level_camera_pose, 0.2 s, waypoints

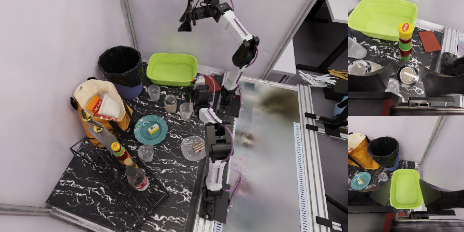R 36 568 952, -96 26 10, 11 1 99, 86. L 127 842 667, -7 40 91, 100 -2 9, 83. Camera 972, 0 86 52, 100 0 0
R509642488404526510511501599086 L532710417493540591600498509083

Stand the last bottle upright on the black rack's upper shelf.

R509642488404527510511502599086 L532708418492537593600499509084
